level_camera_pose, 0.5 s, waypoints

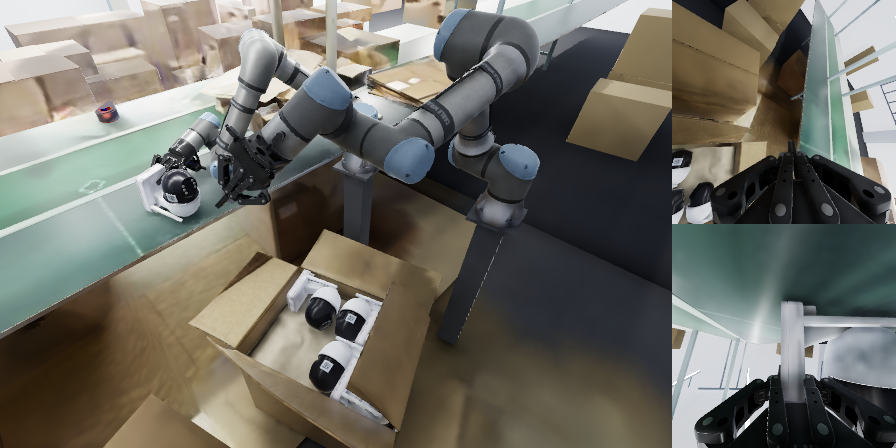R -610 655 967, -44 28 -86, 90 16 -41, 25. L -227 419 540, -72 69 -12, -67 -64 37, 0. Camera 756, 0 66 75, 100 0 0
R347664492456528414590516459025 L443605385428569488433436537000

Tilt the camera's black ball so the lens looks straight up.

R348664492457529415590515459000 L410625421422563503440425526000
